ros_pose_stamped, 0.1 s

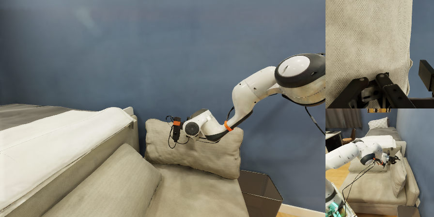R 881 -65 353, 73 -59 -34, 23 -25 94, 45. Camera 186 570 714, 83 -50 -23, -52 -85 -3
pose: {position: {x: 0.8806, y: -0.0650, z: 0.3527}, orientation: {x: 0.745, y: 0.334, z: 0.262, w: 0.513}}
gripper: {position: 0.0452}

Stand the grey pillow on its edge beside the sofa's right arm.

pose: {position: {x: 0.8757, y: -0.0622, z: 0.3545}, orientation: {x: 0.745, y: 0.332, z: 0.264, w: 0.515}}
gripper: {position: 0.0446}
